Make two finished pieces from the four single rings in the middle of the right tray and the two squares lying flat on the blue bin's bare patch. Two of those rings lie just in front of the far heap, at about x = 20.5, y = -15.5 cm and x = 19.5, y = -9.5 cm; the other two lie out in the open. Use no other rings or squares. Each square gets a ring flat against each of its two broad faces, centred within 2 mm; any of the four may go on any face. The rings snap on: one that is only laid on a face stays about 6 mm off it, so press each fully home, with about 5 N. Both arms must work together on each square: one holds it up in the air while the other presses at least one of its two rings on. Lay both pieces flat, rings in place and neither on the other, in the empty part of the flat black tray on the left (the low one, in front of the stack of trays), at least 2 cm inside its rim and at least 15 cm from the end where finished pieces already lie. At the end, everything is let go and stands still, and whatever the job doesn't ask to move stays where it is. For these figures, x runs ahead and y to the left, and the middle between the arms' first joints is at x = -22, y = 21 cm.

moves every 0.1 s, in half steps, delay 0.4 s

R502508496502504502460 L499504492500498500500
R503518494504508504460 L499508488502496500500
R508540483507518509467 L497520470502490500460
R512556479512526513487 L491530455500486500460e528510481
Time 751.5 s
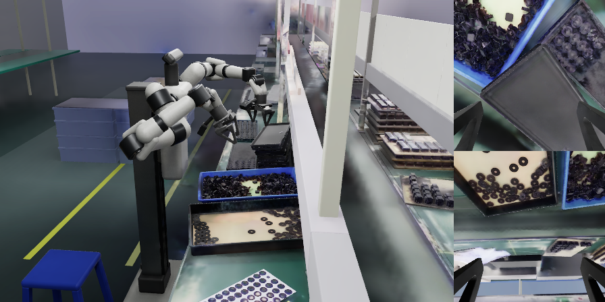C519 R511618626556583494513498599089e421615597 L541634728499600498440501580089e481581798

R511564477514528515500 L487536441500484502460e535510474
R511562477512528515500 L499526438502482496478
R507542487509518509500 L511508454501486494494
R507542489509518509500e502518502 L495522452500488500500
R512552483511524511500e506518499 L494532446500482500500e540502461
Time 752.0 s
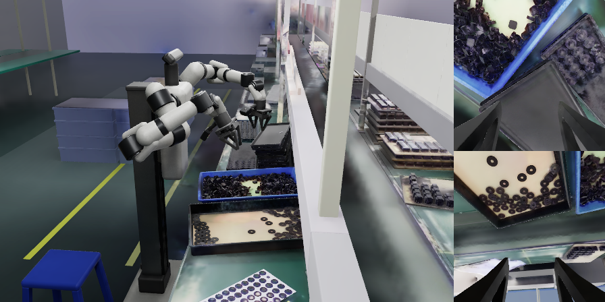C519 R513627621549587490528495596041e420616598 L538641722497600499432499574046e484584796

R510536483507520507500 L493526455500488500500e530486464
R510532483507520505500 L503514455502488496500
R512550479509524511500 L508518445501482494500
R506546485509518511500 L495526452500488500500
R510540483509520509500 L493528453498488500500e533494454
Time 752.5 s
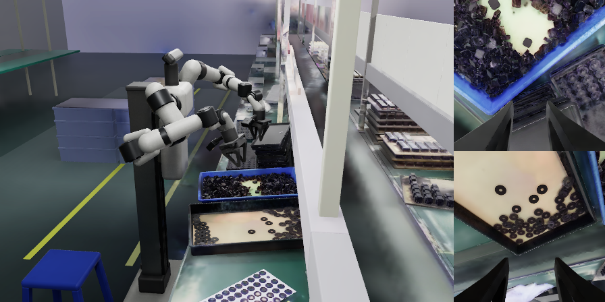C519 R516640615537592488549491587041e420619598 L537650708497600499422498562031e494589787

R516548478511526511500 L503534451500480498500e538494443
R510544483509520509500e512510497 L497524458502488500500
R510540485507518509500e514512496 L497524454500488498500
R518540478509526507500 L497544458500478498500
R514528480507520505500 L496538466500484500500
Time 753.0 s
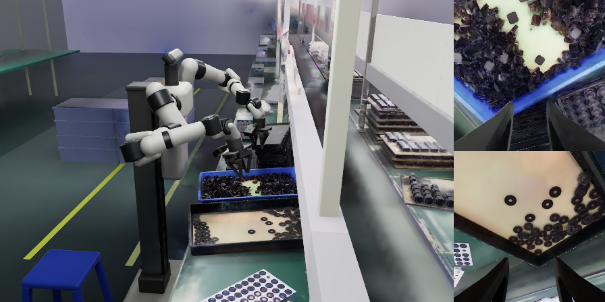C519 R518652609525596488567492574041e421619597 L537657698499600500412499548031e502591777

R512536481507518507500 L492542465500488502500e519528458
R516548478509524511500 L500554468502480500500e519538452
R512542481507520509500 L495546472500484500500
R512540481507520507500 L486548469498486502500
R516550478509526509500e529492489 L497556470500480500500
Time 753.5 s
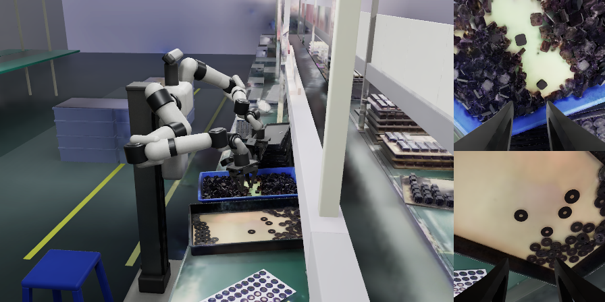C519 R520662605516598491579493561041e424619595 L537664689500600499407500537031e509597767

R510540481507520509500e523498491 L495544476500486500500
R517524486506514503500 L492534481500494502500
R526516479504516500500 L501532488500494500500
R512534485505516506500 L503532490500494498500
R504524496504508504500 L497522494
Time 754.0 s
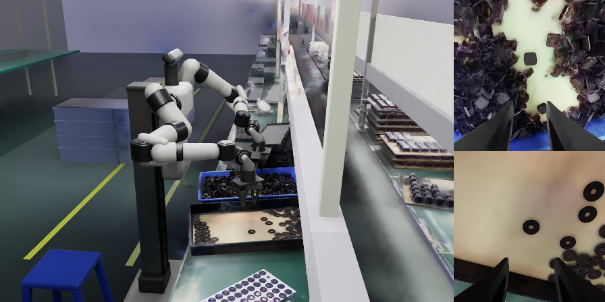C519 R520678600501600497590501543041e430616593 L536678682499600500402499519031e511607757

R506516497502504500500 L500514496
R506518499502504500500 L502512498
R504520500 L502516500
R504516498 L502512500
R504512498502504498500e504504500 L502510500
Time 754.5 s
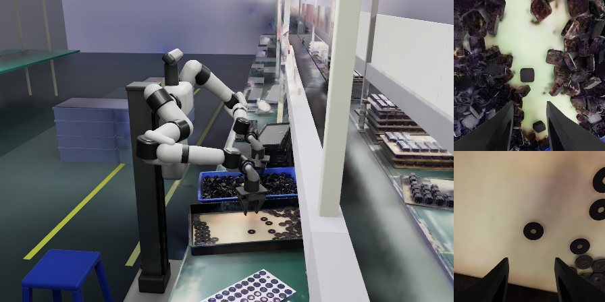C519 R524682596499600499594501534041e435613591 L535683680499600500401499517031e511613754

R504510498 L502508500
R506506501 L500510500
R512500503 L500510500
R506508501 L500510500e503496494
R504508502 L502506498e503494494
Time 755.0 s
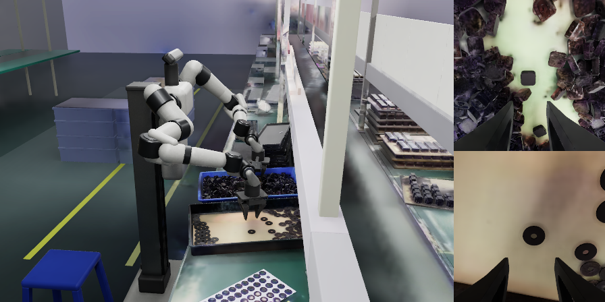C519 R523687596498600500595502532041e437612591 L536685680499600500401499515031e511614753

R504502502
L504496498
L504498500
L504498500
hold
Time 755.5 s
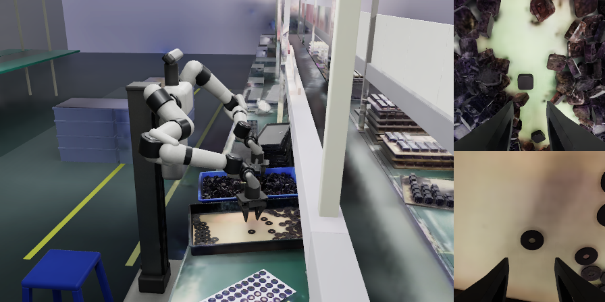C519 R524688596499600500595501532041e437612590 L535688680499600500401499515031e510615753

hold
hold
hold
hold
L500510500500498500477
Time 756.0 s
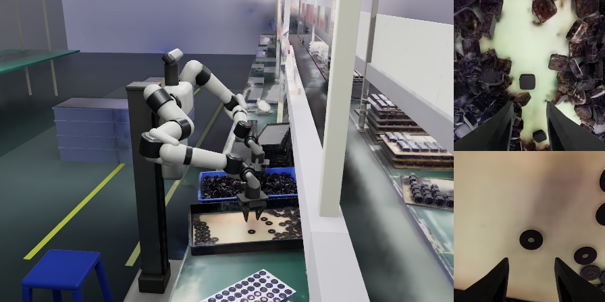C519 R524688596499600500595501532041e437611590 L536688680500600500401500516031e510615753

L498518500500498500477
L496526500500500502490
L494532501500500502505
L496532500
L494532499
L494530499
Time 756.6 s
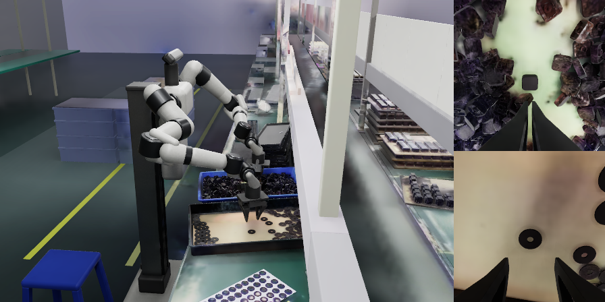C519 R524688596500600500595500532041e438611590 L536690680500600500401500515004e510616752

L494530501
L492524499
L488518499
L486510498
L486506500
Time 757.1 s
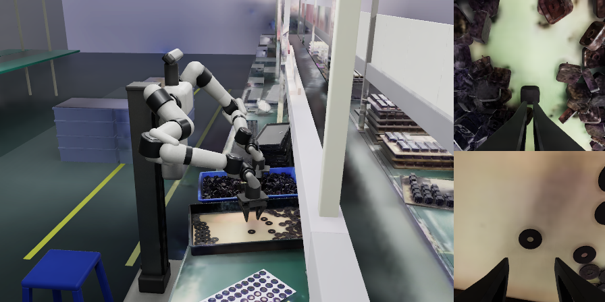C519 R524688596500600500595500532041e438611590 L536696680500600500401500515006e509620752

L482504500
L480504498
L478506500
L482506500
L484502500
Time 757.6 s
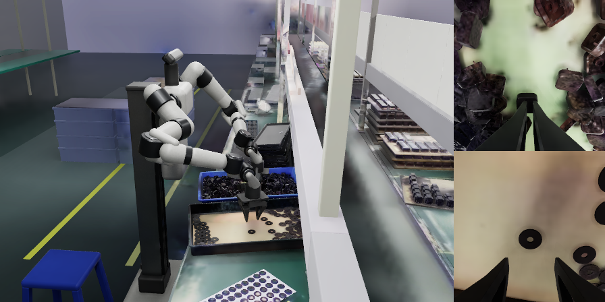C519 R524688596500600500595500532041e438611590 L535698680500600500401500515006e508621751

L488500501
L492478501500500502525
L494454503500500502525
L506444501500500500514
L517448506
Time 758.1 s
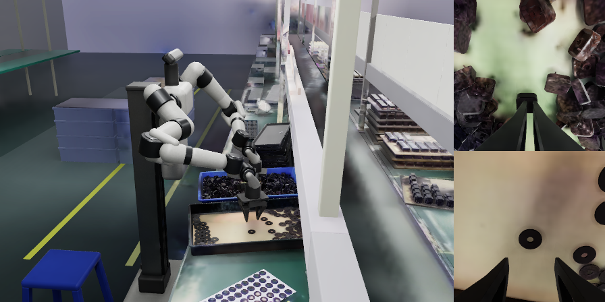C519 R524688596500600500595500532041e438611590 L533698680500600500401500516006e509621752

L511476507e508470503
L502498504e504486502
L496514504
L495518507
L492516503
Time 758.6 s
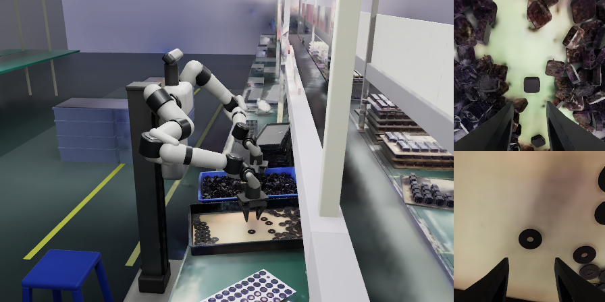C519 R524688596500600500595500532041e438611590 L535688679501600500401501516031e510616752

L492516503
L492512503
L494506503
L494504501
L494504501
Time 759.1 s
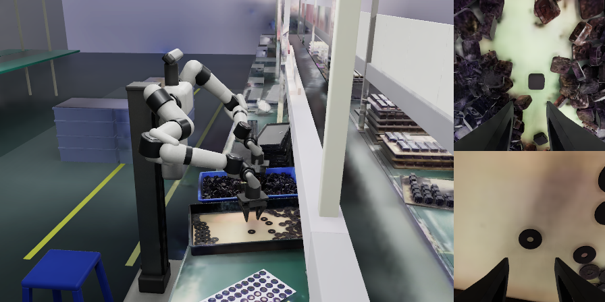C519 R524688596500600500595500532041e438611590 L536689680501600501401501515031e511614752

L494504501
L496504500
hold
hold
hold
R500516496 L496510500
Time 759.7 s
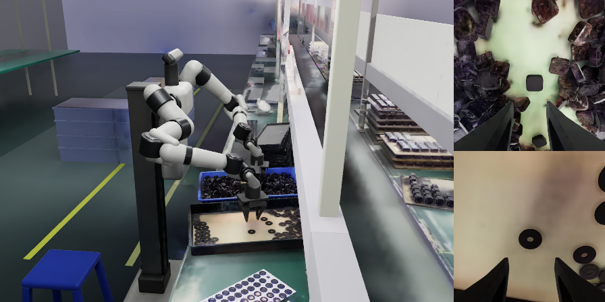C519 R524688596500600500595500532041e438611590 L535690680501600501401501515031e510615752

R499528494 L494516503
R497530494 L494518503
R501520494 L498516502
R500514496 L500510502
R498514498 L500510500
R496514500 L504510500
R496516500 L504512500
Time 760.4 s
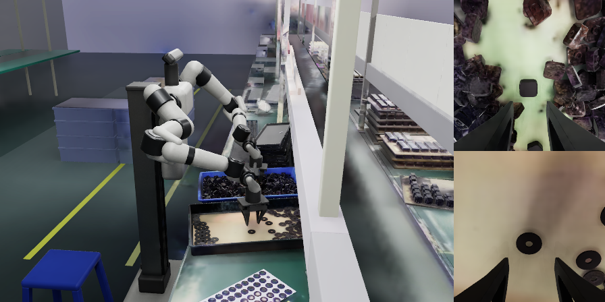C519 R525692595500600500595500532041e440609590 L534693680500600501401499515031e510617752

R496516500e522474498 L504512498
R496516500e524472497 L504512498
R508500501 L504510498
R512494503 L504506498
L504502498
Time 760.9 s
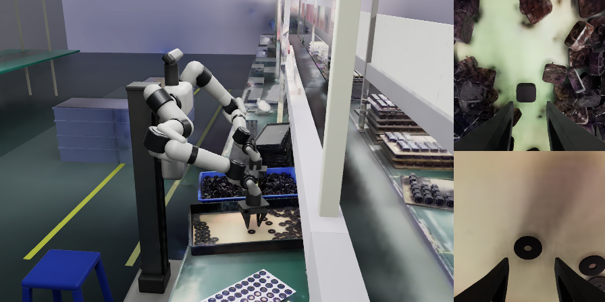C519 R523697595499600501595501531041e443606589 L533696681499600501401499515031e509619752

R496504502 L504498498
R496504502 L506498499
R496502502 L506498499
R498502502
hold
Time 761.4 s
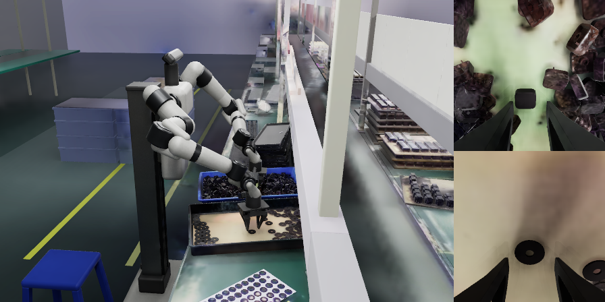C519 R525697594500600500595500532041e446602589 L533698681499600501401499515031e509620752

hold
hold
hold
R498506502 L502504498
R498510502 L502506498
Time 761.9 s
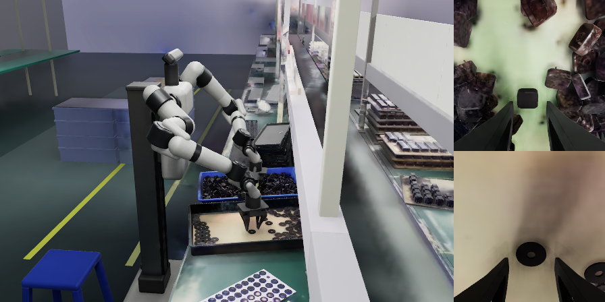C519 R525697595500600500595500532041e446602589 L533698681500600501401500515031e509620752

R496510502e518484500 L502504498
R498510500e520482502 L500504498
R502506498 L500506500
R500500500500500500500 L500500500
R500500500500500500500 L500500500
hold
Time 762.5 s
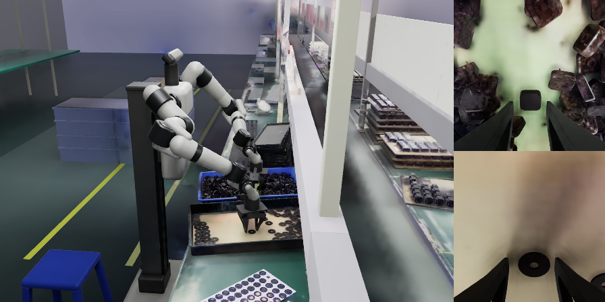C519 R524699595500600500595500531041e448601589 L534698680500600501401500515031e509620751

hold
hold
hold
R502500500
R502504500 L500502500
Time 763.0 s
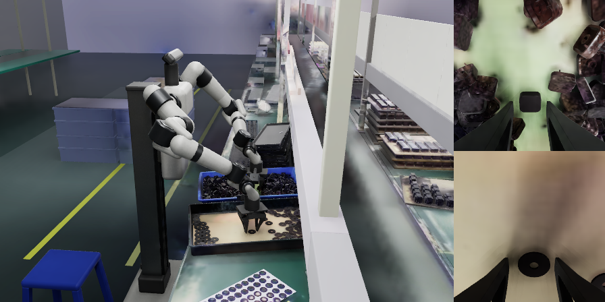C519 R524699595500600500595500531041e448601589 L534699680500600501401500515031e509620751

R502504500 L500504500
R500506496 L498506500
R500506496500502500477 L500504500500500500479
R500506496500502500478e508492501 L500502500500500500479
R495504494500500502488e506492501 L500502500500500500491
R498502496500500500493 L500502500500500500493
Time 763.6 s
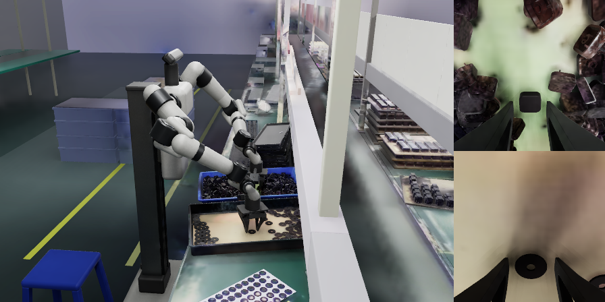C519 R525700596500600500595500532041e449600589 L534699681500600501401500515031e509620751

R497504494498500500493 L500502500500500500493
R498504496498500500493 L500502500500500500493
R498502496
R498502496
R498502496
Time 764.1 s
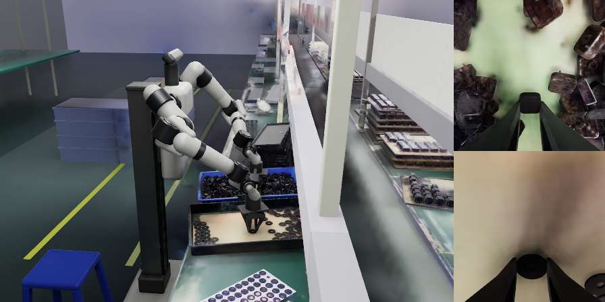C519 R525700596500600501595499532027e451599589 L534699680500600501401500515018e509621751

hold
hold
hold
hold
hold
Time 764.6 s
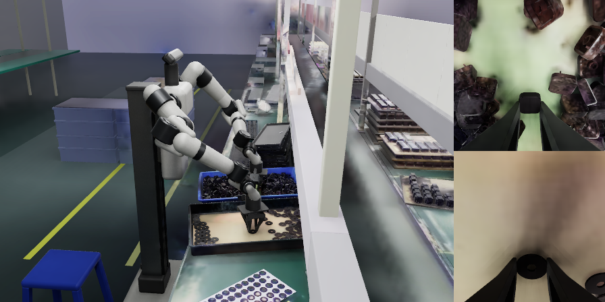C519 R525700595501600500595499532027e450600589 L534699680500600501401500515018e509621751

R498492500 L500490500
R498482500 L500480500
R498460514510504501506 L497458494492500501490
R501444530520506500500 L497438488482502502490
R513430547531510492500e418614521 L499434488472500503490
R492446551538514496500 L497438490468498506490
R468472558541512505500 L487444487467498508490
R480460555538512502500 L482446486465500508490
R490444551536510498500 L484452482464500506490
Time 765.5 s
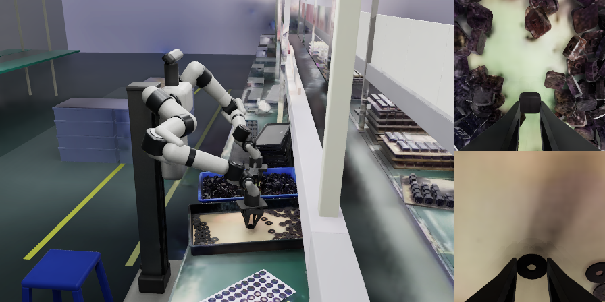C519 R525691597500600507596498528027e440610590 L534691678500600492401501516018e508620755

R491442549536510498500 L484458482464500506490
R488448550536512500500e475514513 L479468478465500508490
R486452550538512502500e473510511 L481472478465500508490
R485452548536510502500 L481474476463500508490
R487454546536510502500 L481472476463500508490
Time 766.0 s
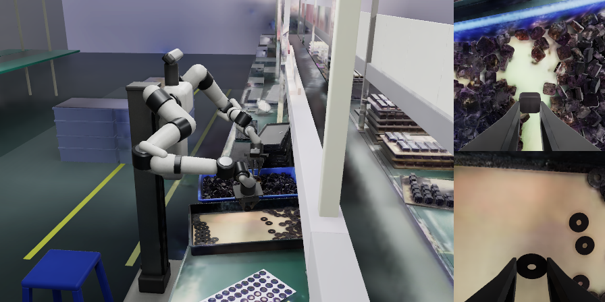C519 R520679610502591542599491513027e428625595 L533676672496591458401502514018e500626768

R496454539536508500500 L479472476465500508490e466524522
R504460534538504500500 L479470476464502506490e470518519
R507464527538502500500e509488491 L485466477464500506490
R510462521536502500500e511482487 L487466477462500506490
R513462523534502498500 L479468472462502506490
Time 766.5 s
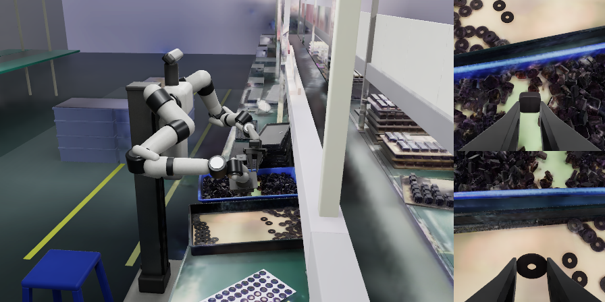C519 R518669620506575566600492500027e424629598 L531670666492574433401501513018e491635774

R511466525538502498500 L481468474462500506490e470522503
R513462523538502498500 L483464474462500506490e476518501
R514458521538502498500e513490490 L489468477464500506490
R512456521538502496500e511486489 L492474479465500508490
R512462519534504498500 L487468473463500508490
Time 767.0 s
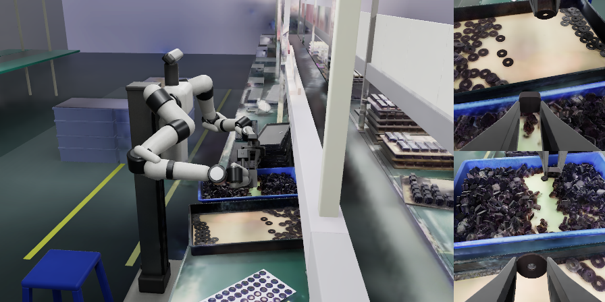C519 R518662628507548587600496495027e425628598 L528662660490548413401501513018e482643775

R511464523534504500500 L487464473462500506490
R513462523536504498500 L487464475464500506490e479524478
R512470521524502495500e511490493 L492474485476502505490e492510487
R510480517509502495500e509482489 L493482491488502501490
R506484513502500498500 L495484492492502501490
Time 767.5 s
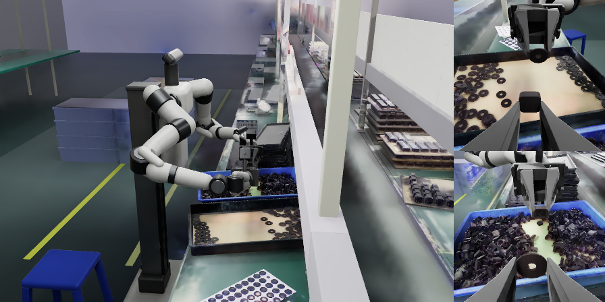C519 R520654634509516598600500491027e427628597 L525655654489518402401501511018e475649773

R504484514504498498500 L495488494494502501490
R504488514 L496488496494502501490
R504490514 L496488496
R504486514 L496490496
R504486514e507484491 L496492498
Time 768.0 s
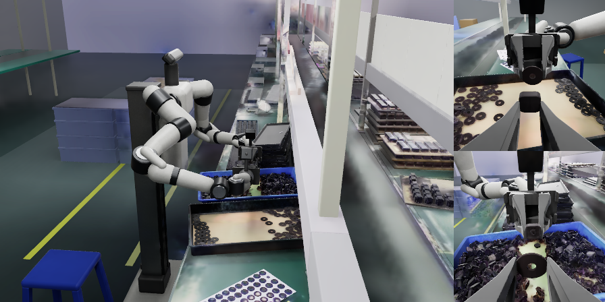C519 R522651638511502599599501489027e429627596 L525652651490503401401500510018e472653770

R503488510e507484491 L496492498e509492505
R503490506 L496492498e509492505
R500492504 L498492498
R500492502 L502492502
R502490502 L500494502
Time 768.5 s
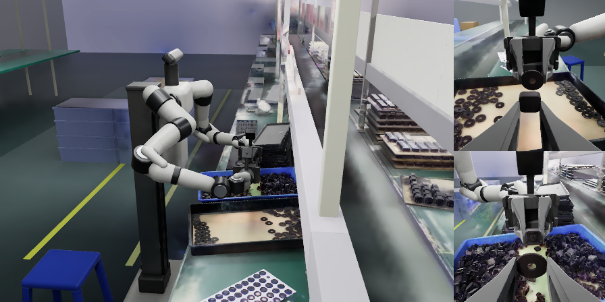C519 R522650641511502599599501489027e429626596 L524651651489500401401500510018e472653769

R502490502
R502490502
R500494502
R500496500
hold
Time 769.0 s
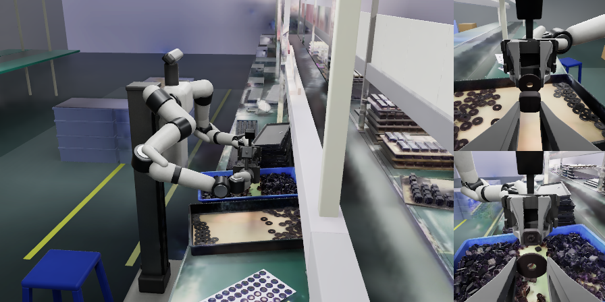C519 R522650641511501599599501489027e429626595 L524651650489500401401499511018e472653770

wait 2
R501498506
R501498512
R501500510
R501502508
R501502510
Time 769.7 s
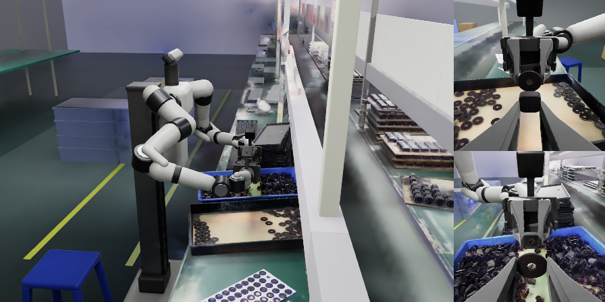C519 R522649641510501599599500490027e430626595 L524651651489500401401499511018e473652770

R500502514
R499504512
R499504506
R500504502
Re504492496
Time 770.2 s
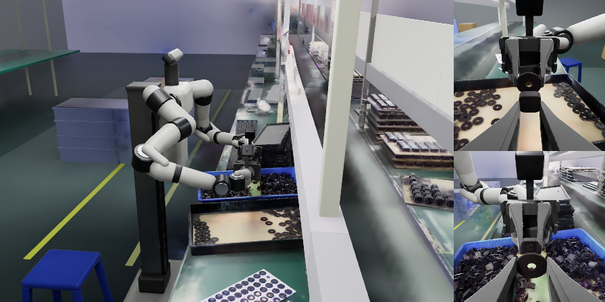C519 R523649644511500599599500489027e430625595 L524651651489500401401500511018e473652770

hold
hold
hold
hold
R500500504
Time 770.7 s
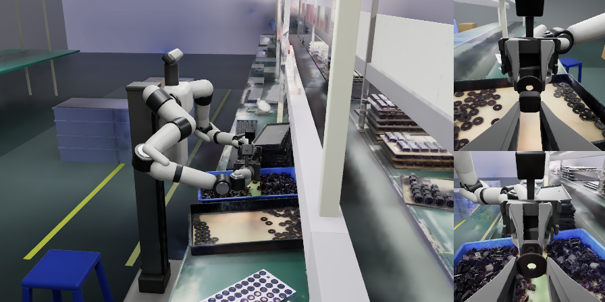C519 R523649645510501599599500490027e430625595 L524651651489500401401500511018e473652770

R501500508
R501500510
R499500508
R499498506
R499498506
R501500508
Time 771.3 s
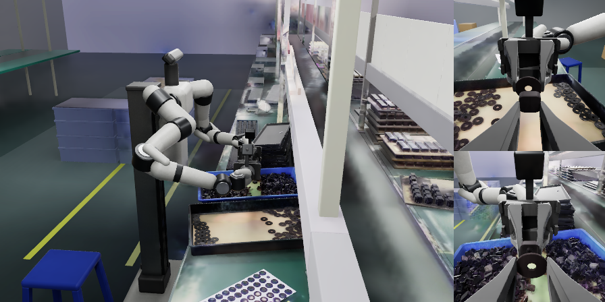C519 R523649646511500599599501489027e430625595 L524651651489500401401500511018e473652770

R501500508
R499498506
R499498506
R501500510
R501500512
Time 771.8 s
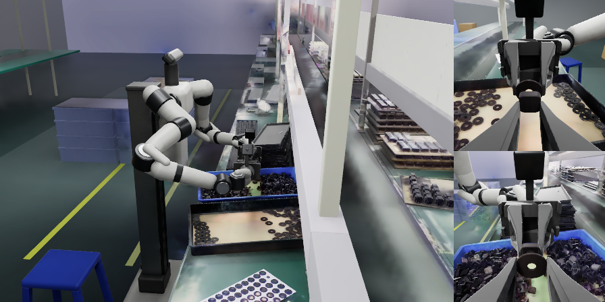C519 R523649647511500599599501489027e430624595 L524651651489500401401500511018e473652770

R500498516
R500498516
R500500514
R499500508
R498500504
